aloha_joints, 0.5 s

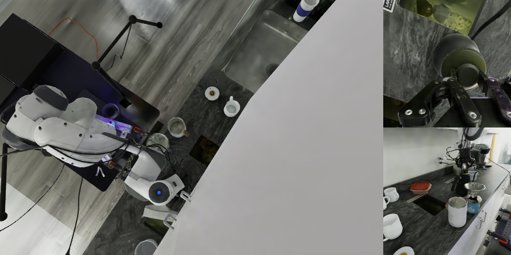R joints 13 -6 -14 -132 -11 127 -109, 499 -43 182, 2 -13 -99, -92 -38 3, 38. Camera 539 140 1327, -10 13 -99, 83 55 -1
[0.219, -0.113, -0.248, -2.311, -0.183, 2.217, -1.900, 0.43]

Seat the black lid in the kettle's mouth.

[0.218, -0.110, -0.249, -2.311, -0.181, 2.213, -1.904, 0.70]
